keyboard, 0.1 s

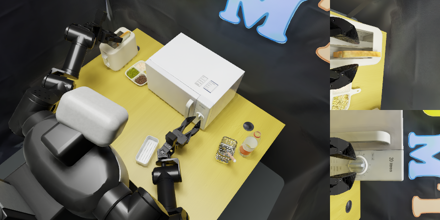R 152 1059 560, 68 0 74, 74 0 -68, 26. L -280 990 1077, 48 64 60, 78 1 -63, 44. Camera 1194, -1 86 50, 100 1 0

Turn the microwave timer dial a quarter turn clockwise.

R> d1 r1 w1 x1 L> f2 w1
